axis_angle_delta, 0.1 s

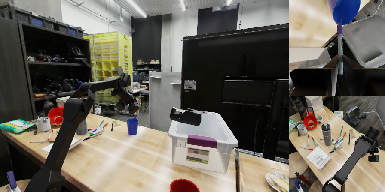R 580 60 205, 71 -20 -67, 57 72 38, 6. Camera -113 -427 442, 83 52 -19, 53 -85 0

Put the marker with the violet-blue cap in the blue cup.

position: 0.1 0.6 -1.3; rotation: 0.42 -0.76 -0.50 0.3; gripper: 0.0
